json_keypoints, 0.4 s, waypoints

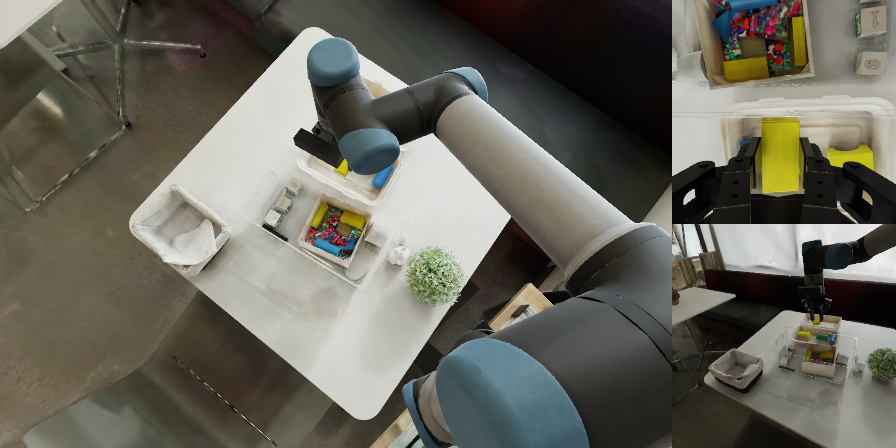R 520 -36 177, -12 -1 -99, 95 29 -12, 28. Camera 274 197 945, 19 -16 -97, -64 -77 0
{"arm": {"points": [534.9, -34.5, 295.7, 497.6, -42.4, 179.5, 542.8, -28.7, 173.8]}}

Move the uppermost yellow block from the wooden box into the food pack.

{"arm": {"points": [554.4, -69.3, 211.7, 550.5, -70.6, 91.4, 569.4, -64.0, 92.4]}}
